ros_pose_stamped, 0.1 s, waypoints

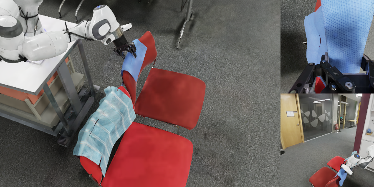R 545 115 753, 45 3 -89, 88 11 45, 64. Camera 938 -782 1705, -21 56 -80, 94 35 0
pose: {position: {x: 0.5451, y: 0.1148, z: 0.7530}, orientation: {x: 0.645, y: 0.728, z: 0.164, w: 0.165}}
gripper: {position: 0.0637}

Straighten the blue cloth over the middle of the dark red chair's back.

pose: {position: {x: 0.5458, y: 0.1203, z: 0.7529}, orientation: {x: 0.659, y: 0.734, z: 0.104, w: 0.127}}
gripper: {position: 0.0535}
